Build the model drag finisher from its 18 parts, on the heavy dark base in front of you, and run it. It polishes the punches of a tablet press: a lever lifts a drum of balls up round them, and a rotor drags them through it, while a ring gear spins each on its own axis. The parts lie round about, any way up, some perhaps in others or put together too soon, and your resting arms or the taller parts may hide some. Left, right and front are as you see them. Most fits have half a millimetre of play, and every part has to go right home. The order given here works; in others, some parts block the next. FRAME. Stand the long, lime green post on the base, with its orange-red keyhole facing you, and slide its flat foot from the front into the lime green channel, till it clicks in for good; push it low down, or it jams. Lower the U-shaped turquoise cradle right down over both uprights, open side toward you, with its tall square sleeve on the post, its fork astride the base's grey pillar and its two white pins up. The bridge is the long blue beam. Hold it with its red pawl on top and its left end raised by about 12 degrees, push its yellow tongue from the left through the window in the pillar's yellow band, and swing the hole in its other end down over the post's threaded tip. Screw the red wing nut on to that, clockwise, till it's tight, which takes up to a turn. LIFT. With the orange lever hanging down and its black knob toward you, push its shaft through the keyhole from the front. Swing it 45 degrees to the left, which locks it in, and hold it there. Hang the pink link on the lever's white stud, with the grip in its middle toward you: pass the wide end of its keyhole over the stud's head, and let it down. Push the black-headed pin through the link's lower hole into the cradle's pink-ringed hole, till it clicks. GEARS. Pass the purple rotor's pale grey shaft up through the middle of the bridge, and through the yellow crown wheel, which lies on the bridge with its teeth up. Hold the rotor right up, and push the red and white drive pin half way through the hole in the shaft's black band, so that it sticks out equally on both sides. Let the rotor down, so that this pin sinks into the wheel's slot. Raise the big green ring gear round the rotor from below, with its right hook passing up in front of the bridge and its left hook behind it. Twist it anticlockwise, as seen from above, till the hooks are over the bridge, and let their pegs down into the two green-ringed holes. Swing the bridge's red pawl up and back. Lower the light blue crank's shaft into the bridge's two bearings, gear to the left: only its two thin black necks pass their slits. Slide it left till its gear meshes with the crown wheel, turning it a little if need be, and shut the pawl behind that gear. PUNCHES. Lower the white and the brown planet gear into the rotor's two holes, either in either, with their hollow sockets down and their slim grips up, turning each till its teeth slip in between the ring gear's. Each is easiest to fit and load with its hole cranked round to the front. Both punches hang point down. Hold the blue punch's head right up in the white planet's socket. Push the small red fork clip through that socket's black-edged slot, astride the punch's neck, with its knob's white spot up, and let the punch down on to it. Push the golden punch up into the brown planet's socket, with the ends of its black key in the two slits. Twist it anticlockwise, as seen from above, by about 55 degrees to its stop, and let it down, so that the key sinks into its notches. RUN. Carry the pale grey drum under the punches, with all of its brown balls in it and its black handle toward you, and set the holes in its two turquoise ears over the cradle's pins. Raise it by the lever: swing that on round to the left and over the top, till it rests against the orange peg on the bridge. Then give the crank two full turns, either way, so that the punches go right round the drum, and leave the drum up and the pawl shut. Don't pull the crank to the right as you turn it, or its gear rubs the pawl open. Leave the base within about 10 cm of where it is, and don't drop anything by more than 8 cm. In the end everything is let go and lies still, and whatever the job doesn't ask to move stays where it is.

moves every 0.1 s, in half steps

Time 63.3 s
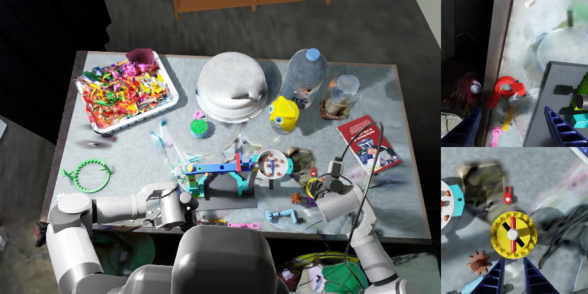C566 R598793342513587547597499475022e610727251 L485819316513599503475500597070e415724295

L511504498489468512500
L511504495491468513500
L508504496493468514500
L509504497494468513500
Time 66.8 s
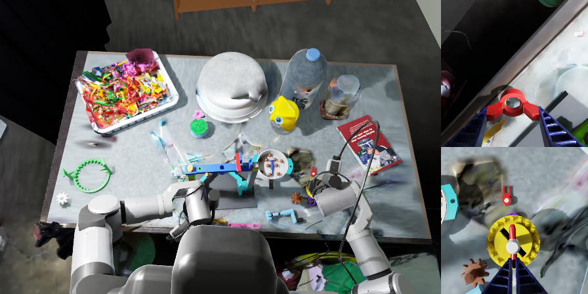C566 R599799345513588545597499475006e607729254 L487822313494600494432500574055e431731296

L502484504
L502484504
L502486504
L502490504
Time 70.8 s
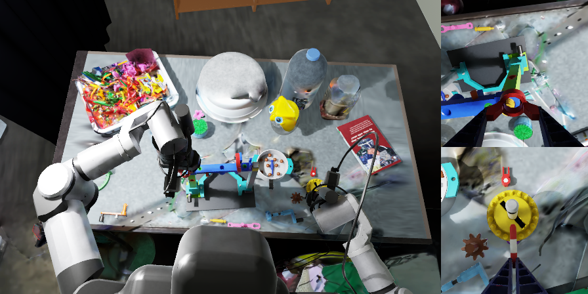C566 R596799335513588545597498475006e609729245 L479755341508599492401509510055e420693307

L507490517498490506490
L507500515498492506490
L510506514500492507490e526476508
L509506511501494506490e520472506
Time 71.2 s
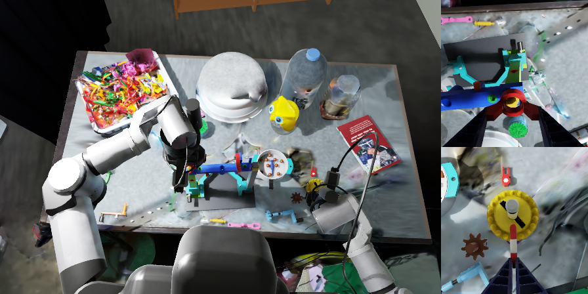C566 R596799335513588545597499475006e609729245 L481755343505599491400505504055e425690309

L502504511501496506490
L503504509499496504490
L506504509499496504490
L503504509501494506490
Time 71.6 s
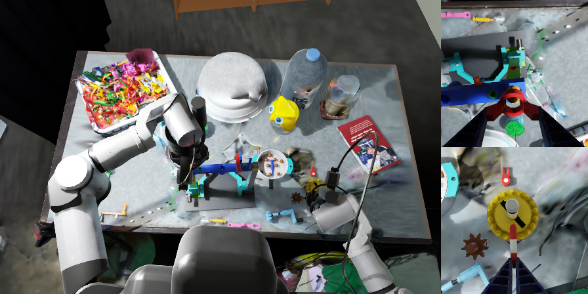C566 R596799335513588545597499475006e609729245 L482756346501600491400502501055e429688310

L503504507e513478502
L499506504e506476502
L494506505
L496506502
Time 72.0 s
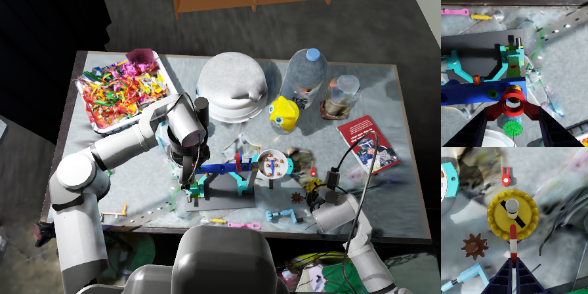C566 R596799334513588545597499475006e609729245 L482757346500600492400500500055e430685311

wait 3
L497504501
L497506501497500501490
L497508501
L498508499
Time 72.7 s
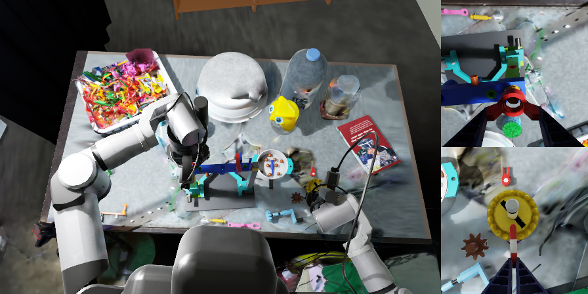C566 R596799334513588545597499475006e609729245 L482758347500600491400500500055e430686311

L500508500
L500506500e500486500
L500508500e500484500
L496506502
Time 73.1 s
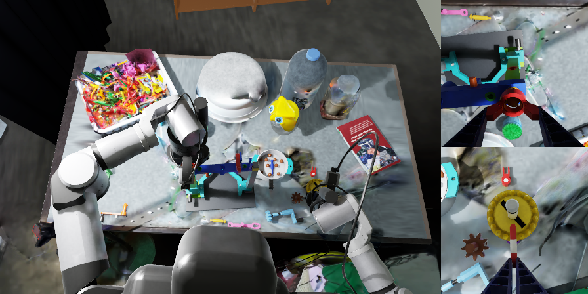C566 R596799334513588545597499475006e609729245 L482759347500600491400500500055e430684311

L500506500
L500506500
L500506500
hold
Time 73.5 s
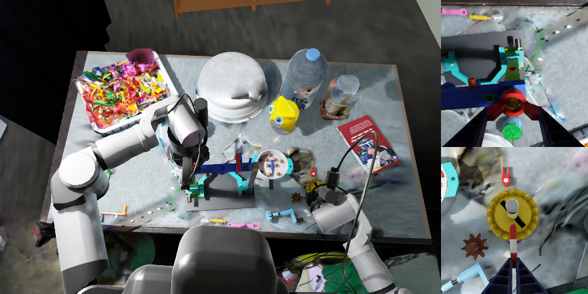C566 R596799334513588545597499475006e609729245 L482760347500600491400500500055e430685311

hold
hold
R471508497500490500495 L500502500500520500490
R442516492500480500495 L500502500500538500490
R426520488502476501495 L498500499500540500490
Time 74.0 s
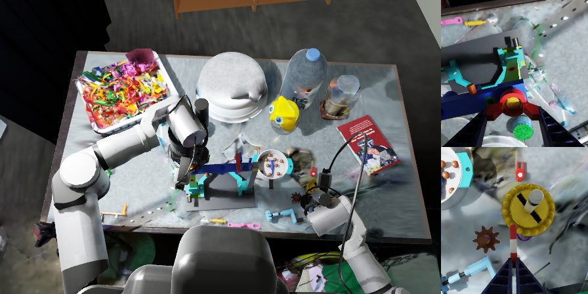C566 R591800334510588546598498481006e608730245 L482760347499600491401500514055e431685311

R450512492502484501495 L498500499500526500490
R448514491500484500495 L500500500500526500490
R440516492500478500495 L500500500500538500490
R425518489499474502495 L500500500500540500490
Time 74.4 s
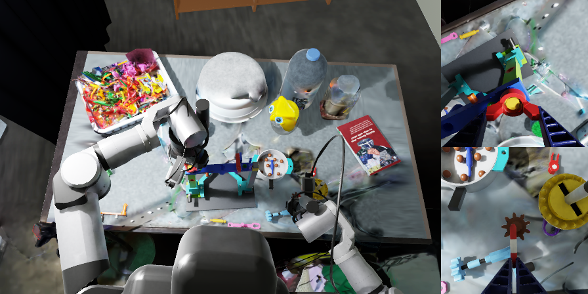C566 R577804331503588547600498497006e606733244 L482761347497600491409501542055e431685311

R449510496500484500495 L500500500500526500490
R447512495502484501495 L500500500500528500490
R439514494503478499495 L499500502500538500490
R426518488500476500495 L500500500500540500490
